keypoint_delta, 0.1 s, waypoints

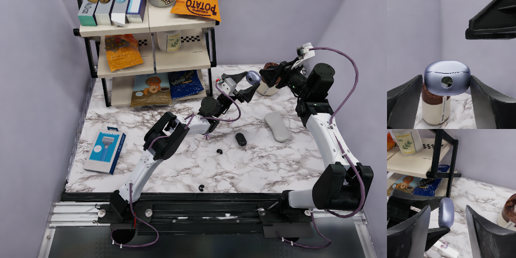R 278 627 618, -52 2 85, 84 18 51, 50. L 228 699 632, 68 -55 48, 57 -2 -82, 63. Camera 959, 1 86 50, 100 -1 0

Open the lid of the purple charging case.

R496502501503500501495501497 L506488499475493525523491459
